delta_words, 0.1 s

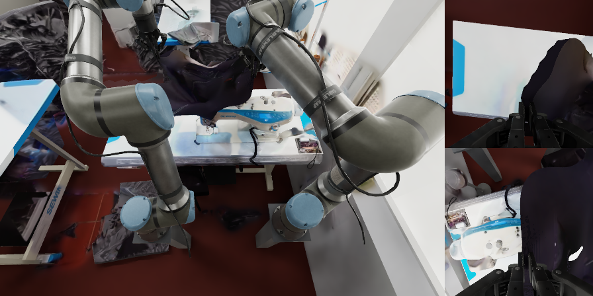R 117 517 661, 0 100 0, -97 -1 22, 9. L -297 520 798, 0 100 0, 99 0 12, 10. Camera 928, -1 85 52, 100 2 0

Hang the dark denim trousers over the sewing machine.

R right 17 down 4 near 2 tipaway 0 close 9 L right 17 down 2 near 3 tipaway 0 close 9
